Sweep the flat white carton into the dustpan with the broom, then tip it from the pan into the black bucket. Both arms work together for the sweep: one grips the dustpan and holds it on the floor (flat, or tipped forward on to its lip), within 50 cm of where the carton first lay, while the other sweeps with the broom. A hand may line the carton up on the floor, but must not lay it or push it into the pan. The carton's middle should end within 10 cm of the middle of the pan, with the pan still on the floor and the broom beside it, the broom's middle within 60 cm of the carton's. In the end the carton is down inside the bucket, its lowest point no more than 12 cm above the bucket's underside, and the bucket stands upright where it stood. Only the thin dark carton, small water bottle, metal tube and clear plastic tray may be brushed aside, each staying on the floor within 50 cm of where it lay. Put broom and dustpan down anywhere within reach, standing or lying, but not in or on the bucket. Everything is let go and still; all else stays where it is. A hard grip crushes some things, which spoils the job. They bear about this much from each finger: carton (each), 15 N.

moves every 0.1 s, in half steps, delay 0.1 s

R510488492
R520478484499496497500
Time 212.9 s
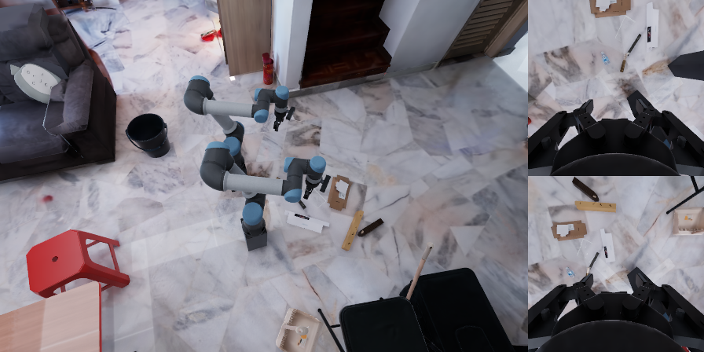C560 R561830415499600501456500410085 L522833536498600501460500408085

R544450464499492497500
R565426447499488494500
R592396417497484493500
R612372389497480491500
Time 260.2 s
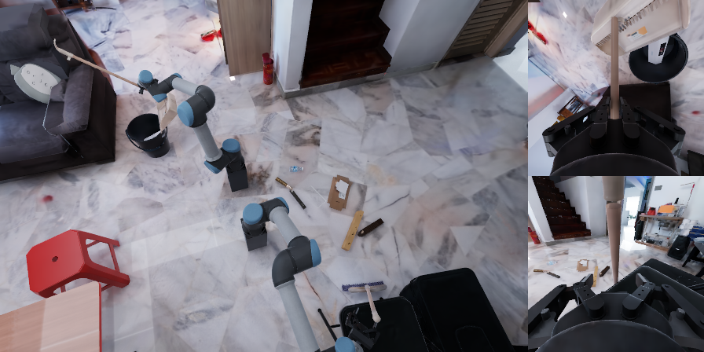C560 R621850266558532575580493441085 L287816608452572550477544414016

hold
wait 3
L517502504500500504490
L531506508498500506490
L566512516496500514490
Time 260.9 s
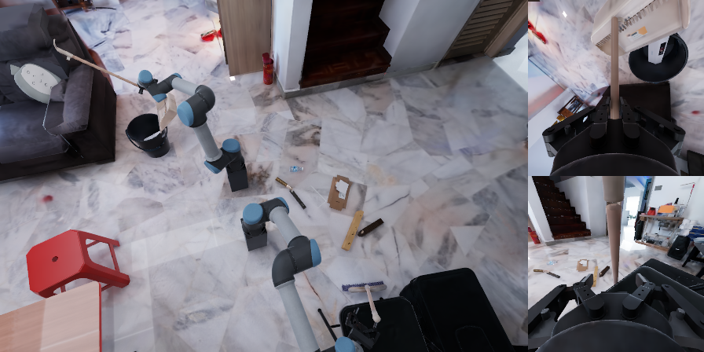C560 R621849266558532575580492441085 L287816608452572550477544413016

L598516525493500522490
L643522538491502532490
L678526546489502538490
L705530552488502545490
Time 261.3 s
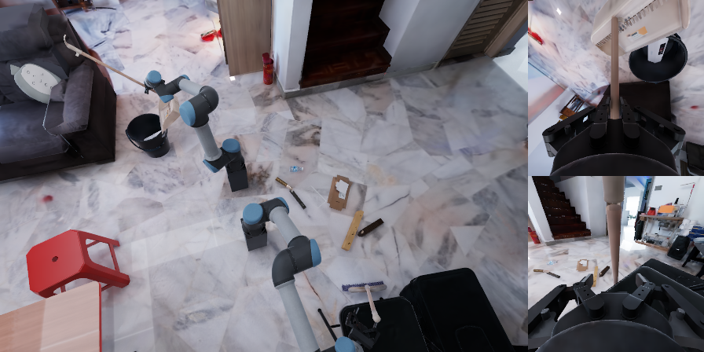C560 R621849266558532575580492441085 L299819612445569548472539412016

L722532555487504549490
L729534555486504551490
L734536554485504552490
L731552552486504551490
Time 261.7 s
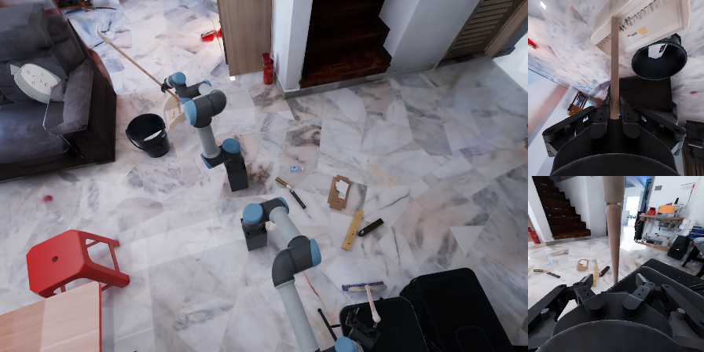C560 R621849266558532575580492441085 L326823619433559544464527410016

L725568550486502551490
L699606543490502546490
L673640538490502541490
L628678526494502532490
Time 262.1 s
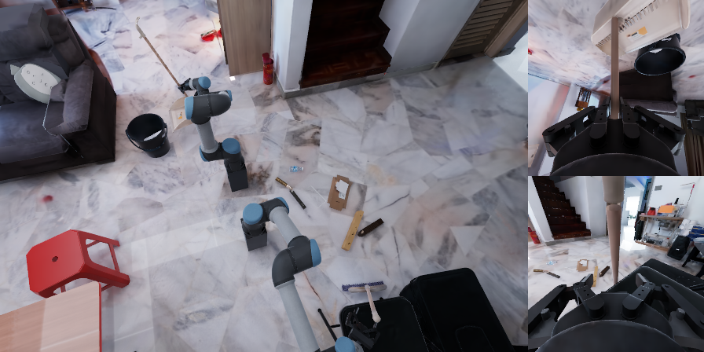C560 R621849266558532575580492441085 L351833626422547542459514410016

L590704515495502523490
L558724506497502515490
L536736500498502511490
L524742496498500506490
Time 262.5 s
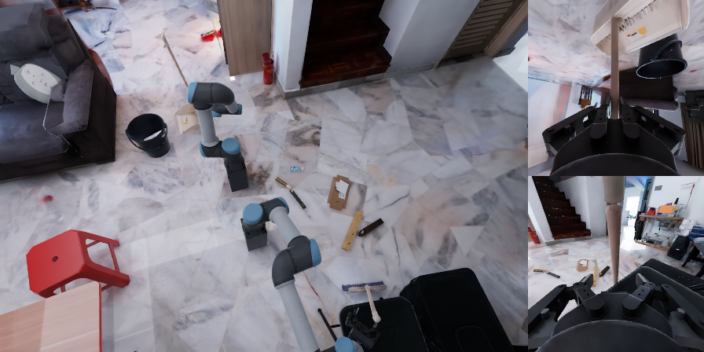C560 R621849266558532575580492441085 L362858629419541542458508410016

L518744495498500506490
L513738494
L512730493
L510700495
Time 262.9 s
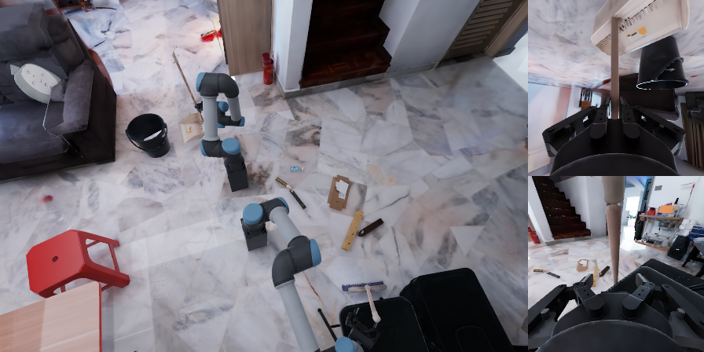C560 R621849266558532575580492441085 L364887629418539542457507410016

L508672495500500504490
L507632497
L507602497
L504566498
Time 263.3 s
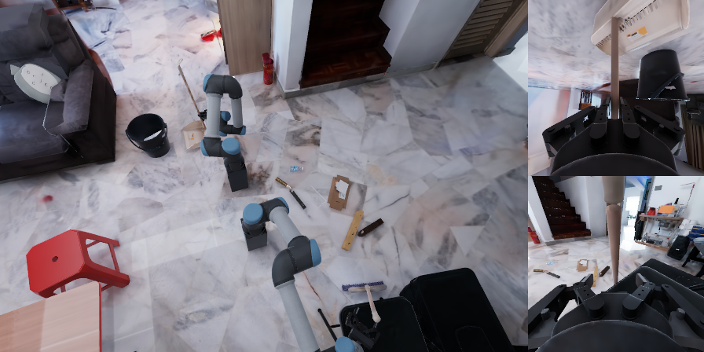C560 R621849266558532575580492441085 L365907629417538541457506410016

L504540498
L503520499
L503510499
L503504499
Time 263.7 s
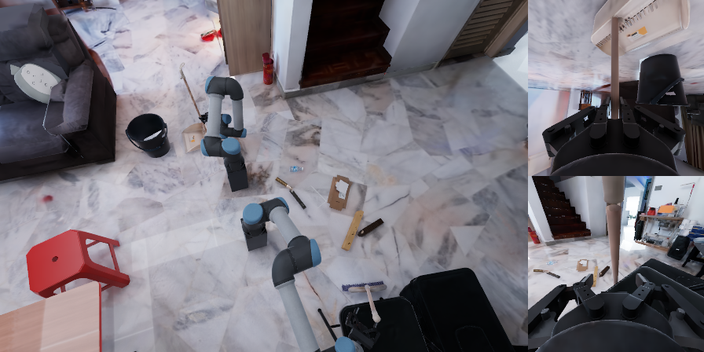C560 R621849266558532575580492441085 L365912629417538541457506410016

hold
hold
hold
L501498498500500500540
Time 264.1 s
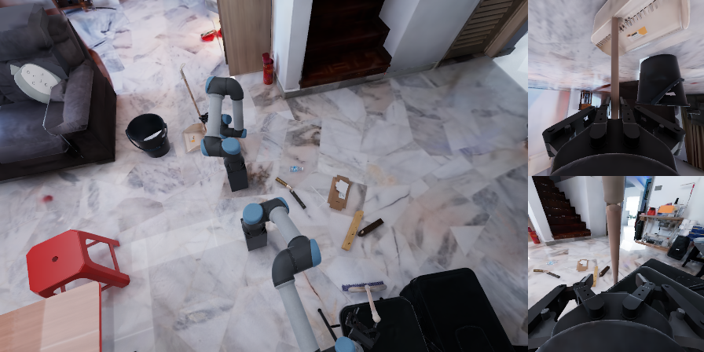C560 R621849266558532575580492441085 L365912629417538541457506410016

L501498498500500500540
L501498498500500500540
L501498498500500500540
L509494494500500500540
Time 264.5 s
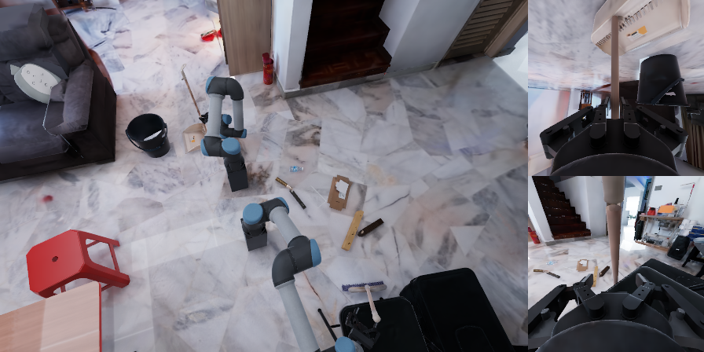C560 R621849266558532575580492441085 L365912629417538541457506410036

L517490492500500500540
L538482482500500500534
L555474474500500500528
L569468466500500500525
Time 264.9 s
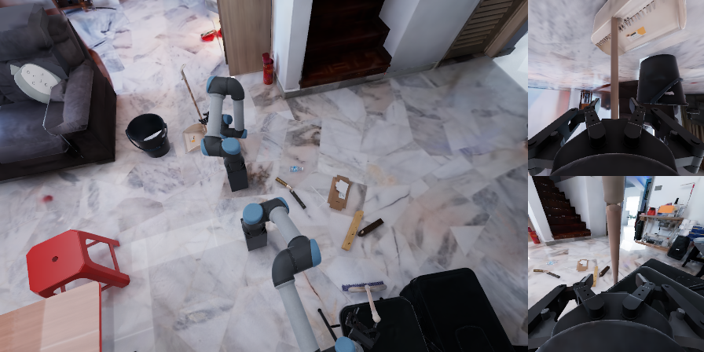C560 R621849266558532575580492441085 L368911627417538541457506410070

L577464462500500500515
L569468466
L557472470
L539480480
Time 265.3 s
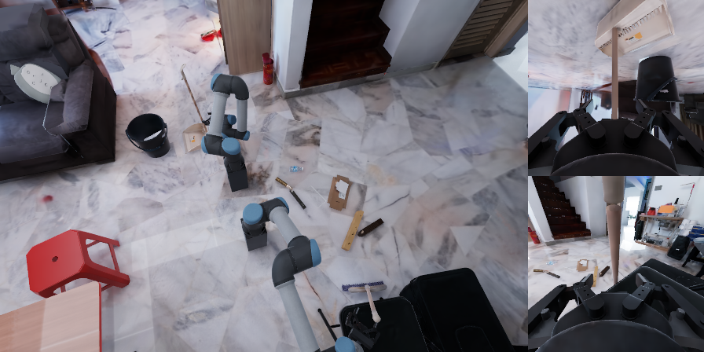C560 R621849266558532575580492441085 L377907623417538541458506410085

L523488486
L512492493
L507496497
hold
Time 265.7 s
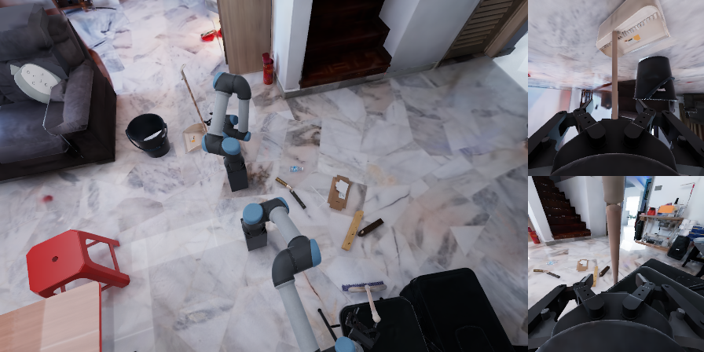C560 R621849266558532575580492441085 L380905621417537541457506410085

hold
hold
hold
hold
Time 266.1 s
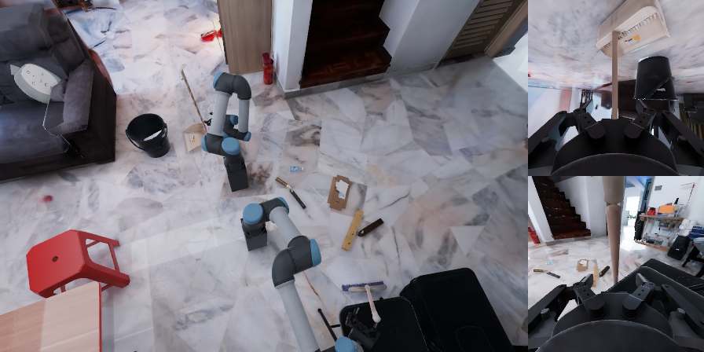C560 R621849266558532575580492441085 L380905621417537541457506410085

hold
hold
hold
hold
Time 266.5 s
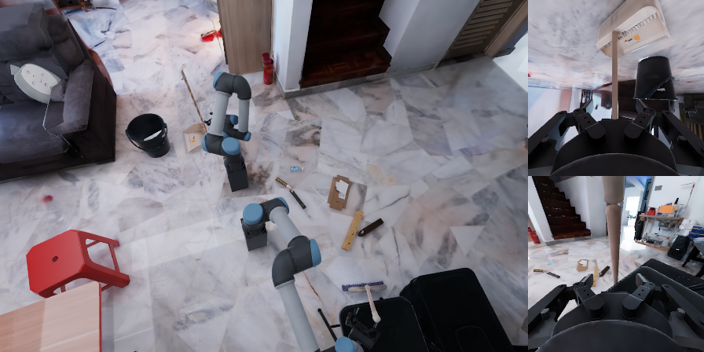C560 R621849266558532575580492441085 L380905621417537541457506410085

hold
hold
hold
hold
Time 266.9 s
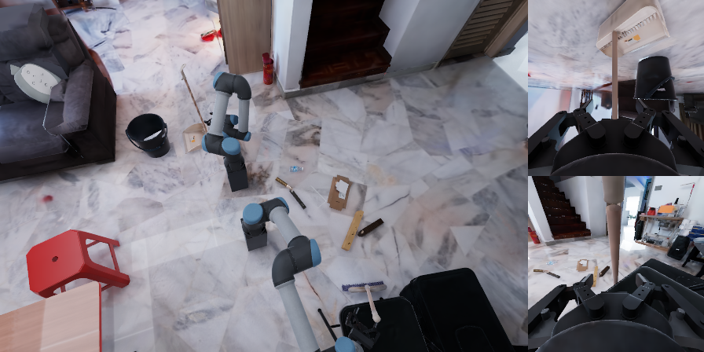C560 R621849266558532575580492441085 L380905621417537541457506410085

hold
hold
hold
hold
